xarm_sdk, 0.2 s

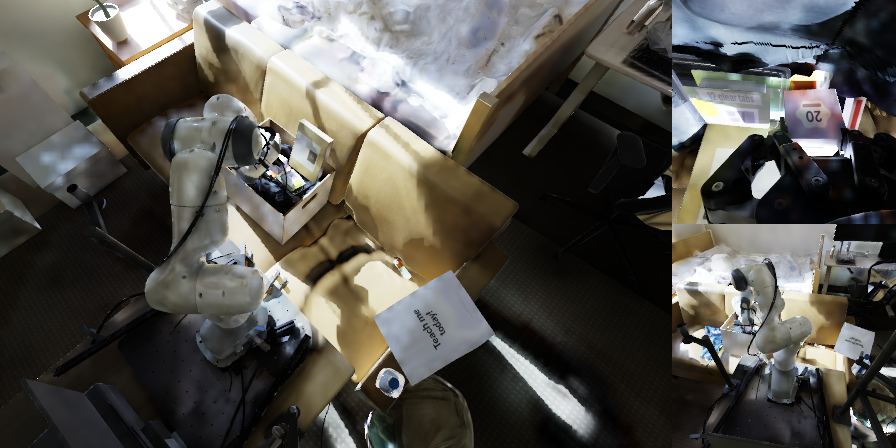R 508 429 -84, 34 4 -94, -7 100 2, 51. Camera 47 -350 1056, 33 31 -89, 68 -73 0
arm.set_servo_cartesian([507.7, 429.0, -84.4, 179.0, 19.7, -176.3])
arm.set_gripper_position(494)

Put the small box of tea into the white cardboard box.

arm.set_servo_cartesian([512.9, 434.6, -87.9, 178.2, 20.6, -177.8])
arm.set_gripper_position(489)
